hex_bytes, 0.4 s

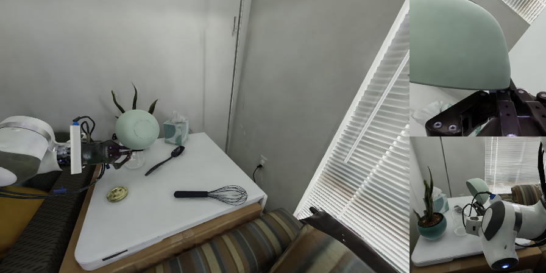R -231 295 456, 92 7 39, 17 82 -55, 5. Camera 439, 2 45 89, 100 -5 0

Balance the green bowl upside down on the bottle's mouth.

8387307A98BC841471FFC
